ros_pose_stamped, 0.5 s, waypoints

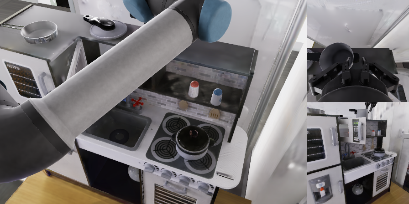R 788 -202 462, 52 -1 -86, -2 -100 0, 40. Camera 66 -355 850, 67 25 -70, 35 -94 0
pose: {position: {x: 0.7880, y: -0.2024, z: 0.4625}, orientation: {x: 0.963, y: -0.010, z: 0.268, w: 0.002}}
gripper: {position: 0.0402}

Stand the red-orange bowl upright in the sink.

pose: {position: {x: 0.7833, y: -0.2031, z: 0.4728}, orientation: {x: 0.962, y: -0.010, z: 0.274, w: 0.001}}
gripper: {position: 0.0403}
